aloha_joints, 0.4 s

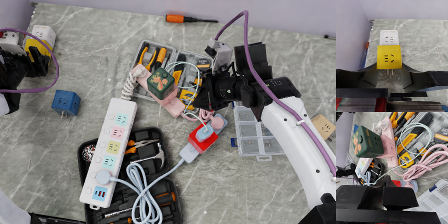R joints 21 117 95 -36 -35 3, 405 -42 129, 19 69 -69, 54 -67 -52, 0. L joints 25 125 65 34 22 9, 519 481 36, 92 1 -38, 2 -100 2, 60. Camera 157 -3 787, 30 5 -95, 15 -99 0
[0.435, 2.179, 1.137, 0.601, 0.384, 0.162, 0.68, 0.372, 2.050, 1.663, -0.636, -0.616, 0.049, 0.00]

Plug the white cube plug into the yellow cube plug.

[0.446, 2.210, 1.116, 0.685, 0.415, 0.164, 0.50, 0.372, 2.050, 1.663, -0.635, -0.616, 0.049, 0.00]
